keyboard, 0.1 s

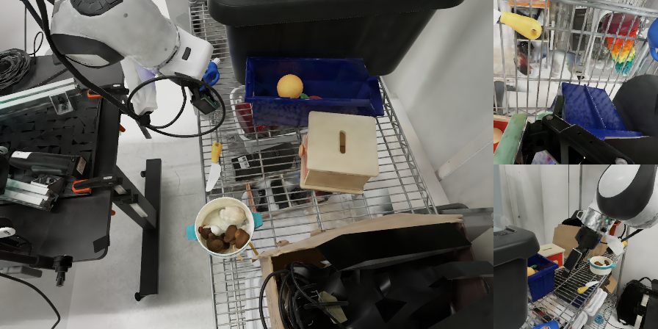R -87 570 478, 31 91 29, -35 -17 92, 88. Camera 713, -1 89 45, 100 1 0

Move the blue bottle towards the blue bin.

> a5 f2 w7 q1 x1
